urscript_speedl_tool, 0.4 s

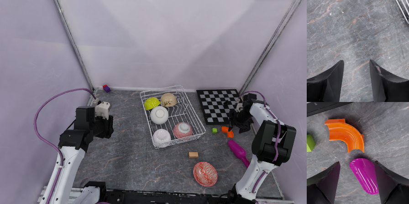R 483 814 481, 5 98 21, 97 0 -24, 57. L -218 651 389, 20 68 70, 97 -1 -26, 41. Camera 885, 0 76 65, 100 0 0

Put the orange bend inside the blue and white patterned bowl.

speedl(in_tool([-0.031, -0.004, 0.100, 0.01, -0.07, -0.03]), a=5) # right
rq_move(78) # right
speedl(in_tool([0.000, 0.000, 0.000, 0.00, 0.00, 0.00]), a=5) # left
rq_move(132) # left
